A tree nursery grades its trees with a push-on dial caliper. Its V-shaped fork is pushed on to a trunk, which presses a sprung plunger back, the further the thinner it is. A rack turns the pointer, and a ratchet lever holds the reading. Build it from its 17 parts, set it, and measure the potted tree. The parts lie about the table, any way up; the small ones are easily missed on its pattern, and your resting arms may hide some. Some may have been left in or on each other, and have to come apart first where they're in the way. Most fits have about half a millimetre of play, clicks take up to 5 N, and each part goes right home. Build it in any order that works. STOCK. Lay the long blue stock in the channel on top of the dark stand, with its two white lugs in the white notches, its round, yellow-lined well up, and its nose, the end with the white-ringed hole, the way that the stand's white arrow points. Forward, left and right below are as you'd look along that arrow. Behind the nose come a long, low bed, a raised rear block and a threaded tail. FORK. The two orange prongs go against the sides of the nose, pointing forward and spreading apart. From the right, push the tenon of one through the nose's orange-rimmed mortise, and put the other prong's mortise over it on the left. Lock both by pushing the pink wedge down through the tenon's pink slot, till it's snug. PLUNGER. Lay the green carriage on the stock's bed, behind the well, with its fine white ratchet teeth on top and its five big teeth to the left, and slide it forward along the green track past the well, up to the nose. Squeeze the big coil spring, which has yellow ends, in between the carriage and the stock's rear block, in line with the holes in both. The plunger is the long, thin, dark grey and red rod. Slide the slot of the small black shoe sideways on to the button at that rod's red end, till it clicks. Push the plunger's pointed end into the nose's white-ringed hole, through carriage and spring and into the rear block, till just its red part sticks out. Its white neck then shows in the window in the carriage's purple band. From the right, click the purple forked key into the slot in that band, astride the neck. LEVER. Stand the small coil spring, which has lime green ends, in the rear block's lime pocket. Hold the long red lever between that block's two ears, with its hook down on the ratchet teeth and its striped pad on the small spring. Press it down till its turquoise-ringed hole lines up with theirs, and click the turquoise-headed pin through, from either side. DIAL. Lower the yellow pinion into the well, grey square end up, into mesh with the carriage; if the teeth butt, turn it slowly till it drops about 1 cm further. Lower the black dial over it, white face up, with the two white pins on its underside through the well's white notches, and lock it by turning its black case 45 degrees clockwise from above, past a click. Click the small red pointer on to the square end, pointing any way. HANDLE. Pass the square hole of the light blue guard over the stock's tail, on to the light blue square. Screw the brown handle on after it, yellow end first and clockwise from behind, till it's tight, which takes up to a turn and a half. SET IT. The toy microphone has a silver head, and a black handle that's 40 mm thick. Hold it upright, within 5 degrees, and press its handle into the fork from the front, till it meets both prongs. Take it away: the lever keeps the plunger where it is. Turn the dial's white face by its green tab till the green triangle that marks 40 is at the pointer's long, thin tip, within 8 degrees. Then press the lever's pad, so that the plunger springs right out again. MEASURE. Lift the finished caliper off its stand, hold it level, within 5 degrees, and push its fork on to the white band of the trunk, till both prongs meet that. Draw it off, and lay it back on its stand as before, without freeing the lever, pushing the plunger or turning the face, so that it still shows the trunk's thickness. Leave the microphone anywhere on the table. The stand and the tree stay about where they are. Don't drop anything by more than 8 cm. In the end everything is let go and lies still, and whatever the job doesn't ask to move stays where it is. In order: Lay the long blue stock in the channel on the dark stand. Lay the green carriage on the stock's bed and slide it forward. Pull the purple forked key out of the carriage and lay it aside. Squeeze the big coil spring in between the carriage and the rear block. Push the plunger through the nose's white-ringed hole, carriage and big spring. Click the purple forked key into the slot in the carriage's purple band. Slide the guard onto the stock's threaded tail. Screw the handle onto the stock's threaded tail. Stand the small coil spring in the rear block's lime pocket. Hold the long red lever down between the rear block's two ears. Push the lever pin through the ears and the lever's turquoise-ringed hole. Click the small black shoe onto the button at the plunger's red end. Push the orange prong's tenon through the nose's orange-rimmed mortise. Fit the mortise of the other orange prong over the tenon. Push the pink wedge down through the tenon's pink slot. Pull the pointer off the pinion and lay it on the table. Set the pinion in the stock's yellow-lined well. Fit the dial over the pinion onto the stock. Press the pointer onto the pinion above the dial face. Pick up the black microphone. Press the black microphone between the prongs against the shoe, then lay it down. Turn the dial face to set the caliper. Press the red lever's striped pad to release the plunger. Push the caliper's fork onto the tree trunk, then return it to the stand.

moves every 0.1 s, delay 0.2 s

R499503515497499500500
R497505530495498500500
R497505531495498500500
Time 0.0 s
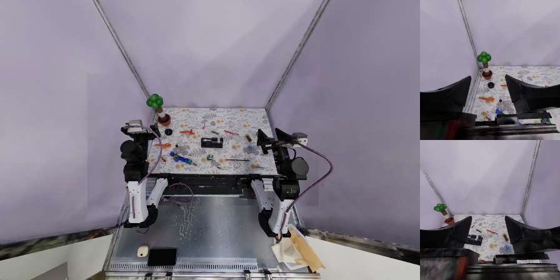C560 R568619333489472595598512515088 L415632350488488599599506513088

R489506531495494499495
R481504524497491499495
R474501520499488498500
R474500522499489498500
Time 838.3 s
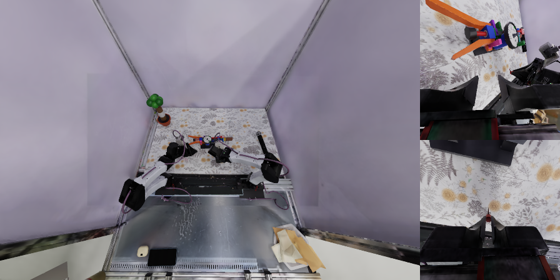C560 R517727338492588547598497522015 L469719351564545562570433477050

R488439516497480497490
R485443518497478497490
R481445520498476497490
R480456522499476498490
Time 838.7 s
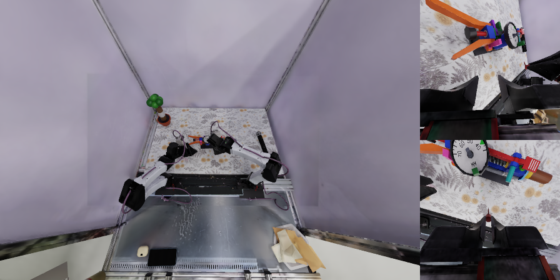C560 R511706345484587547594499534015 L469719351564545562570433477050

R478467523500476499490
R479476522500477500490
R477487526501477501490
R475493530502477502490
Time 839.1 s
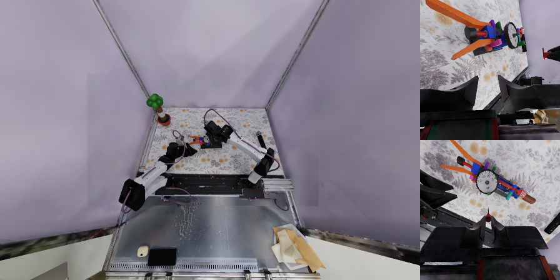C560 R504693355476587544587499550015 L469719351564545562570433477050

R479496523502480502490
R478501523502481503490
R478501522503482504490
R480497519504485505490
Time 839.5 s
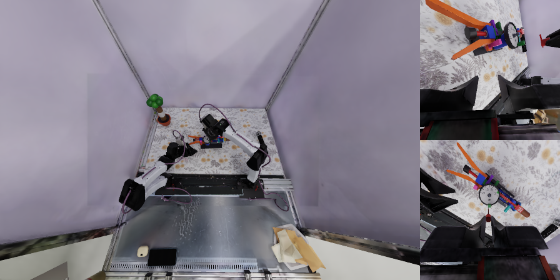C560 R499694363471588538578499562015 L469719351564545562570433477050

R481497520504487505490
R482496518505488505490
R483493516505490506490
R484494515505492506490
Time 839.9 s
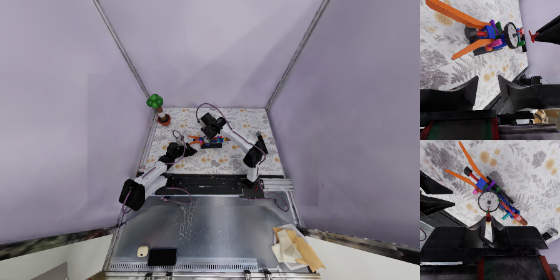C560 R497698367469589534572499569015 L469719351564545562570433477050

R484494514505494506490
R484493513505495506490
R486494511504496506490
R488495509504496505490
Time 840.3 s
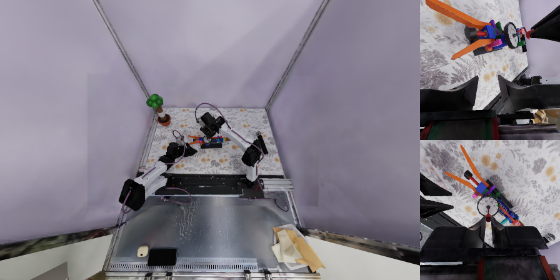C560 R495700370467589533569499573015 L469719351564545562570433477050

R490496507503496505490
R491499506503496504490
R492500505502496503490
R493500504502496503490
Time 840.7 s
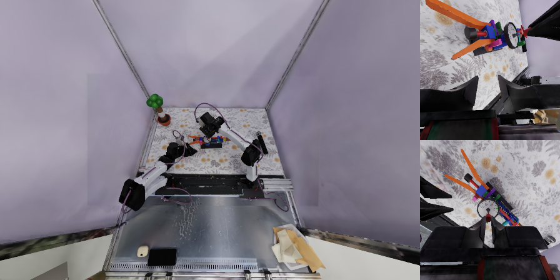C560 R494701371466588533568499573015 L469719351564545563570433477050

R493499504502496503490
R493498504502496503490
R494498503502497503490
R494497503502497503490
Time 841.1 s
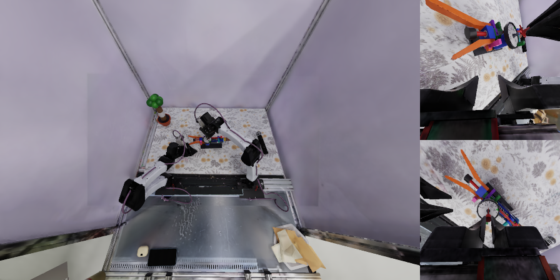C560 R494701371466588534568499573015 L469719351564545563570433477050

R494498503502497503490
R496497502501498502490
R497498501
hold
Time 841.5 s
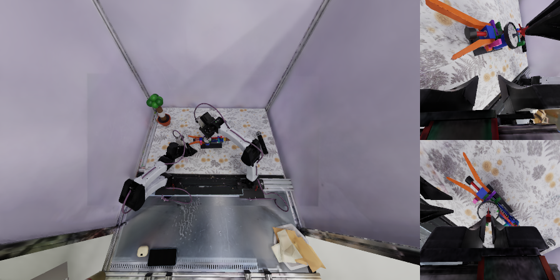C560 R492701372464587534567499574015 L469719351564545563570433477050

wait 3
R499499501
R499500501
R499501500
R499502500
R499503500501501501490
R499504500
R500505499500501500490
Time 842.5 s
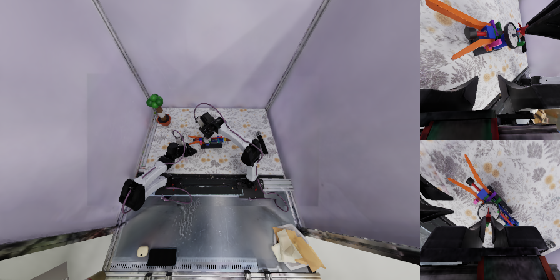C560 R492701372462586534566499575015 L469719351564545563570433477050

R501502498
hold
hold
R501500498
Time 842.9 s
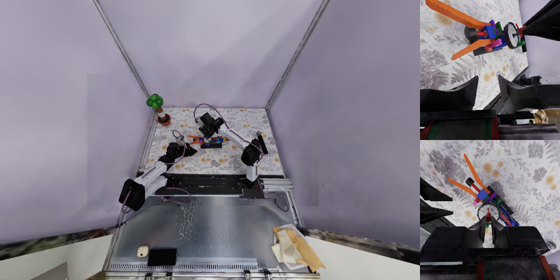C560 R492703373462586534566499575015 L469719351564545563570433477050

R501500498
R501500498
R501499498
R500498498
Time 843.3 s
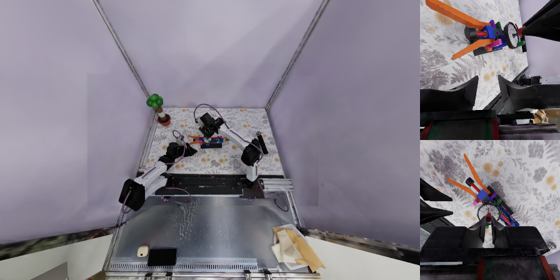C560 R492703372463586534566499575015 L469719351564545563570433477050

R500496499
R500495500
R500495500
R500496500
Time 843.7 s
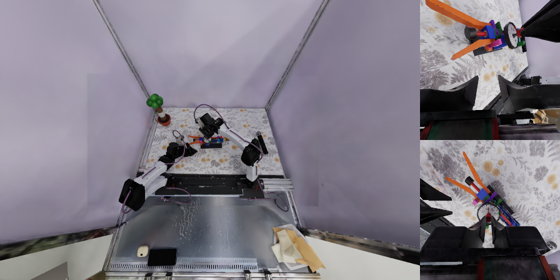C560 R492704372463587533566500575015 L469719351564545563570433477050

R500496500
R501496501
R502497502
R501498502
hold
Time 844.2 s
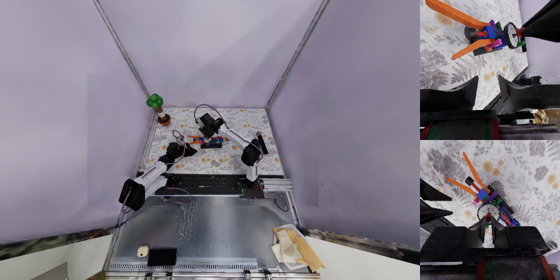C560 R492704372463587533567500575015 L469719351564545563570433477050

R500501501
R500501501
R501503501
R501504500
R502504500
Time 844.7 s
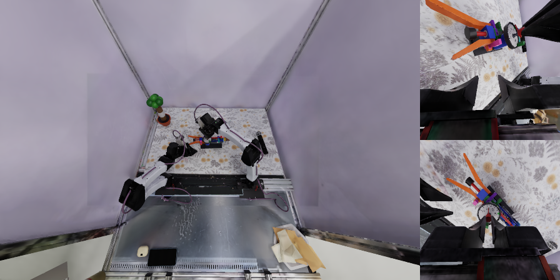C560 R492703372462586534567500575015 L469719351564545563570433477050

R501502501
hold
hold
hold
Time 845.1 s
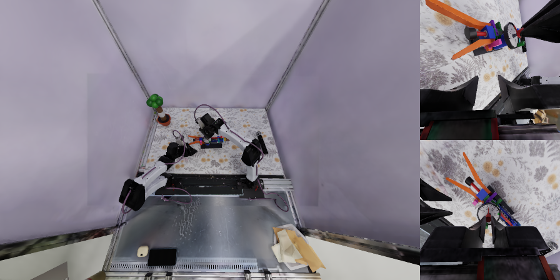C560 R492704372462586534567500575015 L469719351564545563570433477050

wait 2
R502501500500501499490
R502501501
R502501500500502500490
R502502500
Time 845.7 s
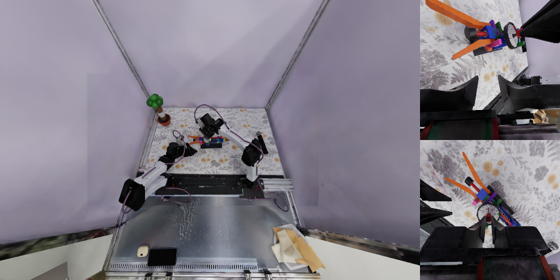C560 R492704372462586534567500574015 L469719351564545563570433477050

R502503500
R501502500
R502502500500502499490
R502503500
R502504500
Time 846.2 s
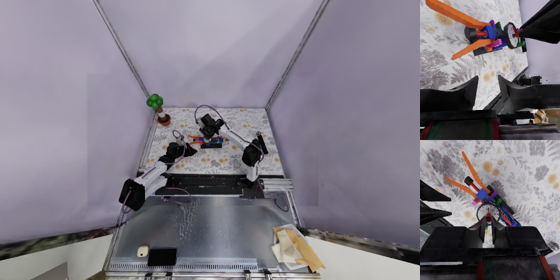C560 R492705372462586534567500574015 L469719351564545563570433477050

R502505500
R503506499499501498490
R503506499498501498490
R503506499498501498490
R503506499498501498490
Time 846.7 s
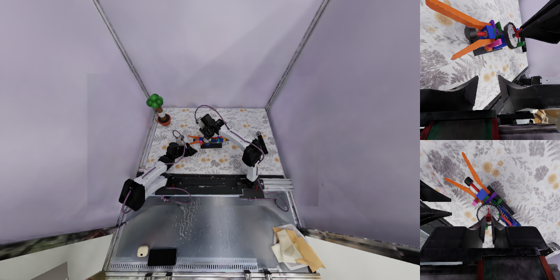C560 R492705372462586535567500574015 L469719351564545563570433477050

R502506499498501498490
R502506499498501498490
R502506499498501498490
R502506499498501498490
R502506499
R502506499
R502505499
R502505499
R502505499
R502505499
R502505499
R502505499
R501504499
R501501499
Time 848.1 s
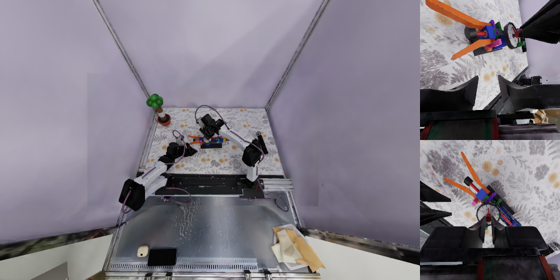C560 R492706372462586534568500573015 L469719351564545563570433477050

R501498499
R501498499
R501498499
R501498499
R501498499
R501498499
R501498499
R501498499
R501498499
R502501499
R502503498499500499490
R503506498498500498490
R504508497497500497490
R504509497497500497490
R503509498498500497490
R503509498498500497490
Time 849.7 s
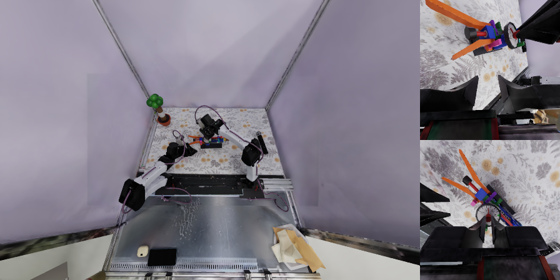C560 R492707372463587534568500573015 L469719351564545563570433477050

R503509498498500497490
R502507499499500498490
R501504500500500499490
R500502501
R499499501501500500490
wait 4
R502501499500500499515
R503502498499500499515
R504497497498500498514
R499489500
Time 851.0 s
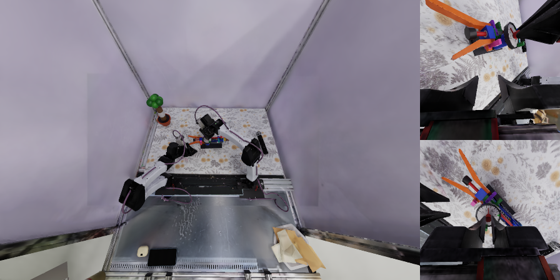C560 R493707372465588533568500573021 L469719351564545563570433477050

R493479505501500503500
R489473509503499504500
R485468513504499506500
R483467515505499507500
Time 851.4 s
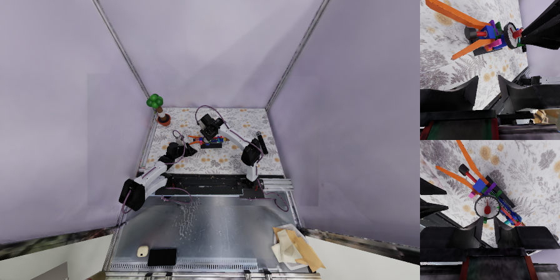C560 R496705369469591529569499573028 L469719351564545563570433477050

R485477513505499506500
R488487510504499505500
R491496507502499504500
R490497507503499504500
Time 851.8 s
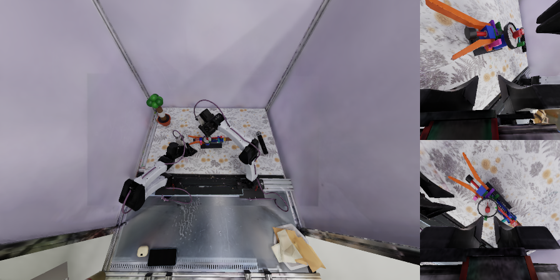C560 R494696372467589532569499573028 L469719351564545563570433477050

R488496509503499505500
R487495510504499506500
R487494510504499506500
R488495509504499506500
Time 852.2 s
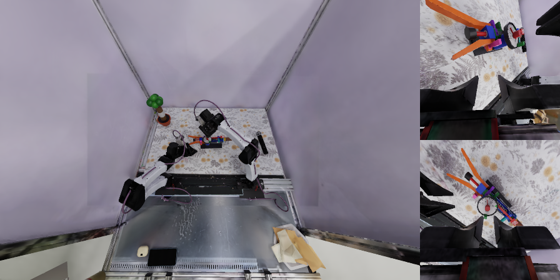C560 R495697371469590531569499573028 L469719351564545563570433477050

R490495507503499505500
R492496505502499504500
R496498503
R498499501
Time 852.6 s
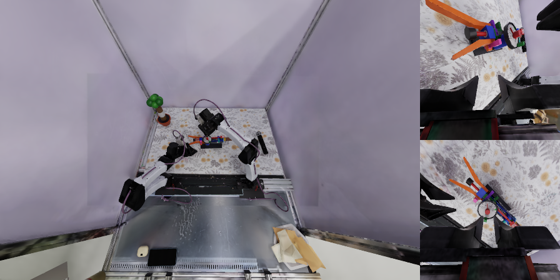C560 R492696373466588533569499573028 L469719351564545563570433477050

hold
hold
hold
hold
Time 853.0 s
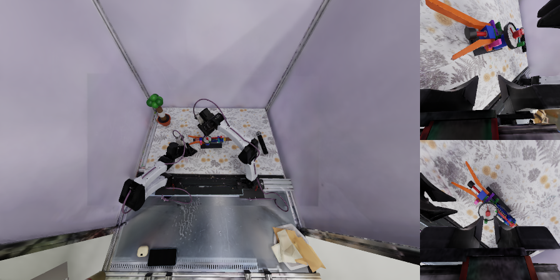C560 R491695374464587534568500573028 L469719351564545563570433477050

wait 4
R515496500
R529491501
R530490500
R539491498499501499506
R542492496499502499506
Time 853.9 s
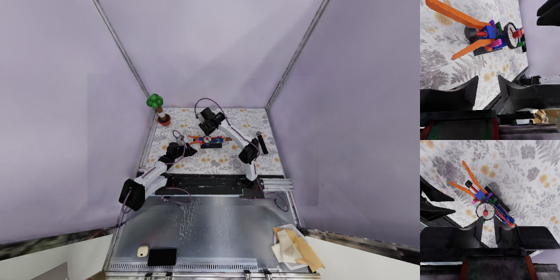C560 R495696376464587534569501572028 L469719351564545563570433477050

R545496494498502499500
R548500497498504499505
R547503497498504498505
R546505497498504498500
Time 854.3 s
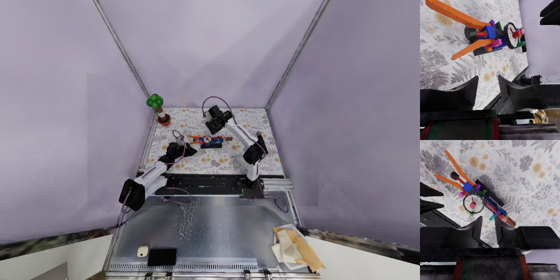C560 R507696378467588533573501568034 L469719351564545563570433477050

R545505498498504499505
R545505499498504499505
R544505499498504499500
R543505499499504499505
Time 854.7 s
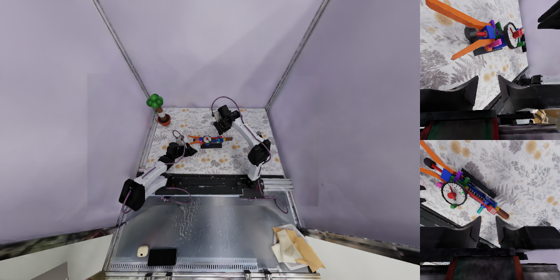C560 R522699379472591531578502562041 L469719351564545563570433477050

R543506498498504498505
R543506498498504498500
R543506498498504498505
R544507496498504498505
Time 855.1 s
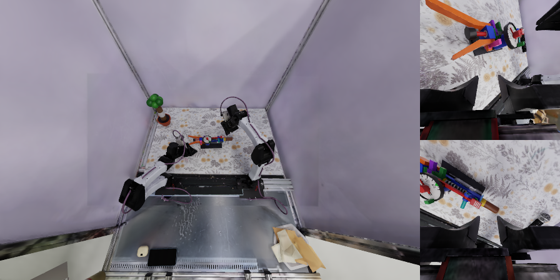C560 R536702381477592530583503555047 L469719351564545563570433477050

R543507495498504498500
R543506496498504498505
R543506497498504498505
R542508497497504498500
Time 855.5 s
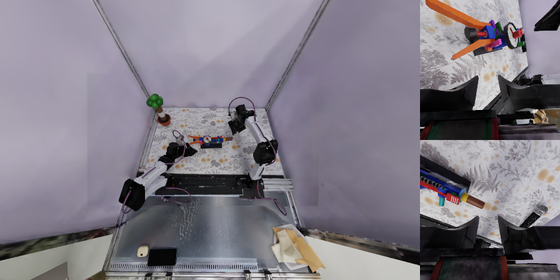C560 R551706383482594529588502548052 L469719351564545563570433477050

R542510496496504498505
R542513495494504498505
R541517494493504498500
R541520495492504498505
